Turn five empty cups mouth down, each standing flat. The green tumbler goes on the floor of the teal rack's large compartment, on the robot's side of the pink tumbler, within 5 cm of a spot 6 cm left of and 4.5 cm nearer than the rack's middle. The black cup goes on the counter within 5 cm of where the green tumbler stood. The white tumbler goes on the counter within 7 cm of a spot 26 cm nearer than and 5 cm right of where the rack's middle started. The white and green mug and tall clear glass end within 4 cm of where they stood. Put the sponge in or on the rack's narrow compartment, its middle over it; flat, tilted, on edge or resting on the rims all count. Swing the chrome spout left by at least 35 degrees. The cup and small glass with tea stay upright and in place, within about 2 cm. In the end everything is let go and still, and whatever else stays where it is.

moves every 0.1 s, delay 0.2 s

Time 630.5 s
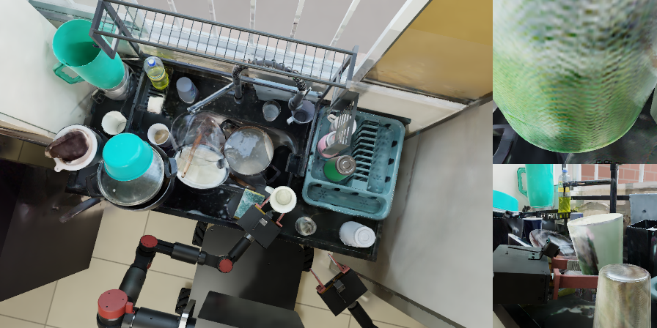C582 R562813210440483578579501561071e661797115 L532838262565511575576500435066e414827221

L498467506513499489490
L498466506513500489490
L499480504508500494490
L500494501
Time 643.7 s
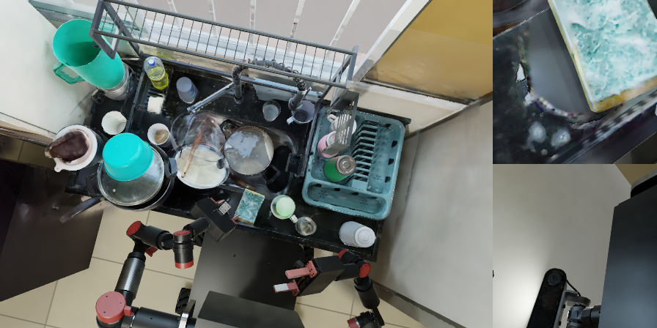C582 R524754205412452496464570439071e612835159 L486833253540588525571487431070e408818233

R471529513517503488500e490495525
R463539517522503485500e486492531
R459547520526501482500e483488537
R458554523529499478500e480484543
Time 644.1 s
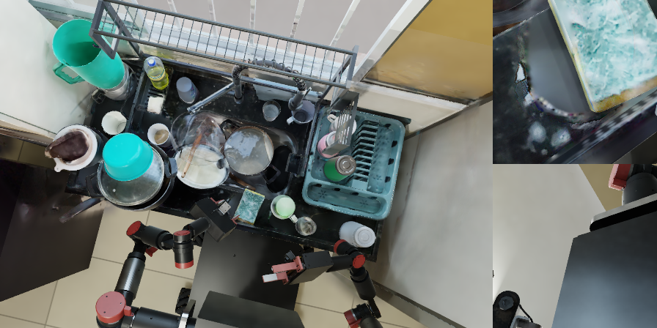C582 R514764210406467491473586457071e608833167 L486833253540588525571487431070e408818233

R459561525532496476500e478479545
R464565525533493474500e476474546
R473566525532489472500e475469545
R483564525532485471500e473463544
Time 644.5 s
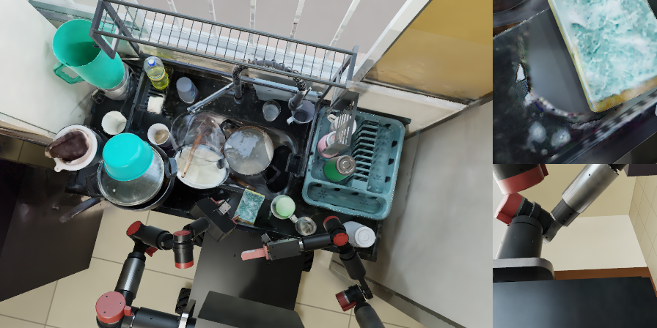C582 R496790220402506481506600501071e599825185 L486833253540588525571487431070e408818233

R494562525530482470500e472460540
R507555524527480469500e473457536
R519545522523479469500e474456530
R528534521519479471500e474457524
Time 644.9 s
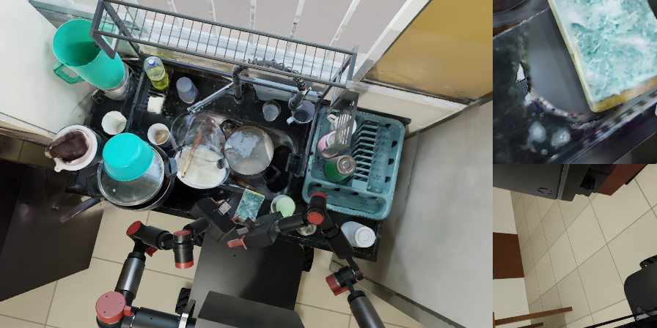C582 R491818230422557474539576551071e588810203 L486833253540588525571487431070e408818233

R534525520515479471500e475458519
R536515518512482473500e477461515
R535505514509484477500e481467510
R530500510506488481500e484473506
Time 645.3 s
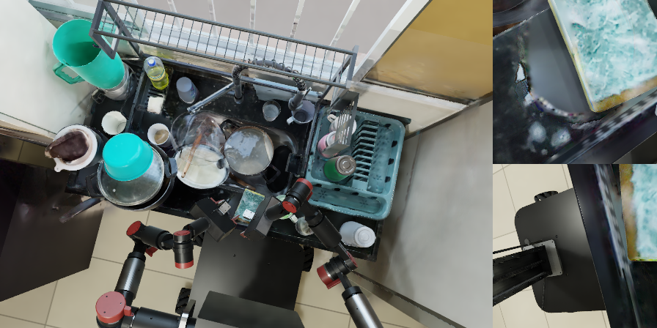C582 R503833239464590476543538582071e577792213 L486833253540588525571487431070e408818233

R523497508504492486500e488480504
R513497504502495492500e493488502
R505499501500498497500e497495501
hold
